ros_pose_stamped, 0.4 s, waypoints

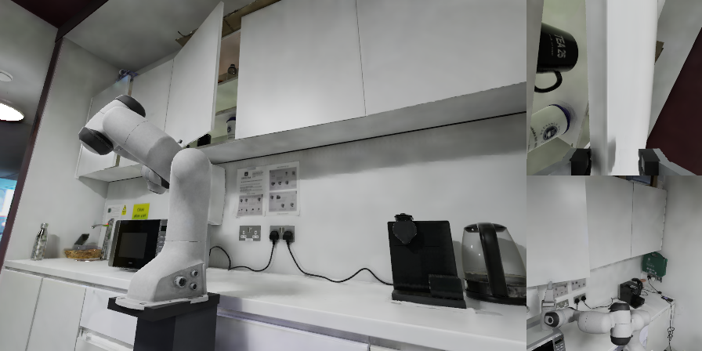R 329 450 646, 27 -28 92, -90 28 35, 34. Camera -517 -570 158, 82 51 25, 52 -85 3
pose: {position: {x: 0.3287, y: 0.4503, z: 0.6456}, orientation: {x: 0.196, y: 0.031, z: 0.569, w: 0.798}}
gripper: {position: 0.0342}

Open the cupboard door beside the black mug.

pose: {position: {x: 0.2047, y: 0.5178, z: 0.6528}, orientation: {x: 0.070, y: -0.022, z: 0.466, w: 0.882}}
gripper: {position: 0.0334}
